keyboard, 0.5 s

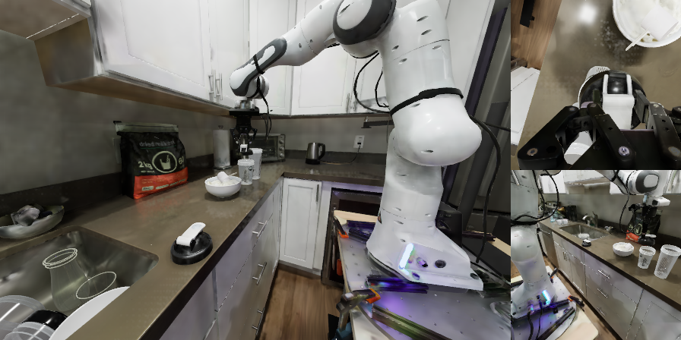R -59 70 828, 0 100 2, -100 0 -3, 44. Camera 284, 0 23 97, 100 -1 0

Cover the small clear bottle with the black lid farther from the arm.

> d5 f2 w12 x40
